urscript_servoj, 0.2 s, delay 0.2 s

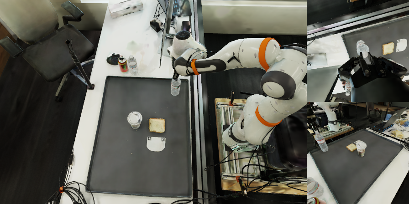R joints -10 -6 -29 -134 -3 128 -23, 381 -305 237, -2 2 -100, 23 97 1, 26. Camera 473 392 1272, 3 -45 -89, -100 -6 -1
servoj([-0.1775, -0.1072, -0.4983, -2.3365, -0.0504, 2.2370, -0.3979])
rq_move(180)

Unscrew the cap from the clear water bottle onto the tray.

servoj([-0.1216, -0.0625, -0.3536, -2.3077, -0.0328, 2.2690, 0.4303])
rq_move(211)
